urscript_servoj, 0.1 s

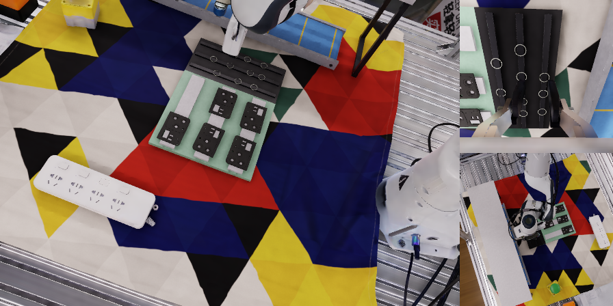R joints -18 22 -9 -133 4 154 13, 464 -240 56, -1 -2 -100, 3 -100 2, 28. Camera 399 423 743, -1 -49 -87, -94 -30 18
servoj([-0.3105, 0.3821, -0.1489, -2.3135, 0.0708, 2.6841, 0.2338])
rq_move(167)

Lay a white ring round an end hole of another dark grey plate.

servoj([-0.3136, 0.3668, -0.1266, -2.3701, 0.1030, 2.7308, 0.2394])
rq_move(169)
